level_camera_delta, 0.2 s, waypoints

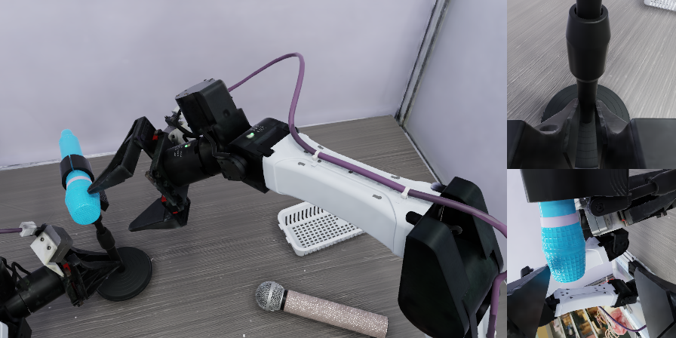R -190 476 373, -90 44 0, 44 90 -6, 83. L -256 667 394, 71 10 70, 70 -2 -71, 17. Camera 741, 0 73 68, 100 -1 0

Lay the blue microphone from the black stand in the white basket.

R474483506504502505495 L499499501500499501485
